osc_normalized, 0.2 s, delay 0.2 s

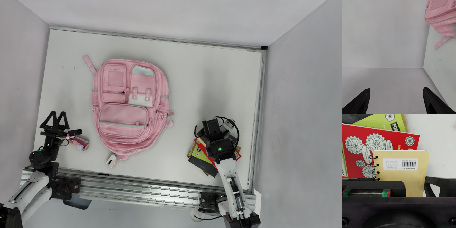R 314 -302 174, 11 -9 -99, 62 79 0, 86. L 344 361 207, 99 -10 3, 3 0 -100, 79. Camera 357 -126 1174, 4 1 -100, 10 -99 -1

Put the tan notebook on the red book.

[-0.112, -0.048, -0.021, -0.002, 0.006, -0.001, -0.69, 0.000, 0.000, 0.000, 0.000, 0.000, 0.000, -0.66]
